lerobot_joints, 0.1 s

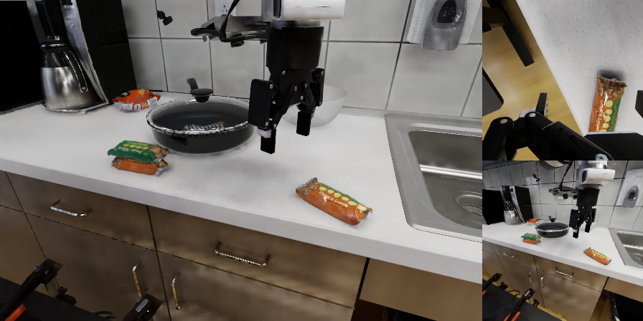R joints -1 -2 -31 -135 -2 132 81, 412 -266 109, -2 1 -100, 91 -41 -2, 87. Camera 9 -336 293, 83 30 -47, 33 -94 -2
{"j1.pos": -1.3, "j2.pos": -2.1, "j3.pos": -31.4, "j4.pos": -135.1, "j5.pos": -2.2, "j6.pos": 131.9, "j7.pos": 80.7, "grip.pos": 100}

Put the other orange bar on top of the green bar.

{"j1.pos": -3.2, "j2.pos": 4.3, "j3.pos": -33.1, "j4.pos": -131.6, "j5.pos": 2.9, "j6.pos": 135.1, "j7.pos": 76.5, "grip.pos": 100}
